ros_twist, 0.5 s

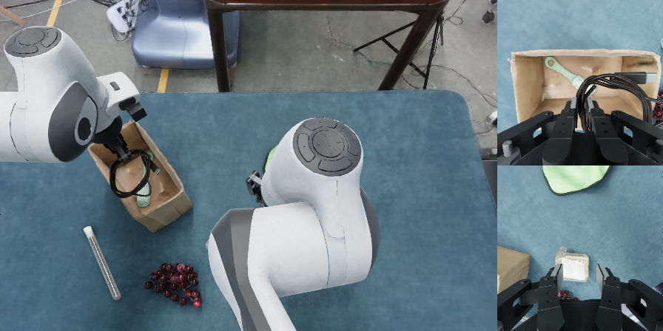R 419 -83 260, 7 10 -99, -61 -78 -12, 41. L 555 240 223, -2 0 -100, -79 -62 2, 10. Camera 252 -38 876, 39 0 -92, 1 -100 0

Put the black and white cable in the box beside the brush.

right_twist: {linear: {x: 0.001, y: 0.002, z: -0.001}, angular: {x: 0.00, y: 0.01, z: -0.01}}
right_gripper: {position: 0.041}
left_twist: {linear: {x: 0.000, y: 0.001, z: 0.001}, angular: {x: 0.00, y: 0.00, z: 0.00}}
left_gripper: {position: 0.000}
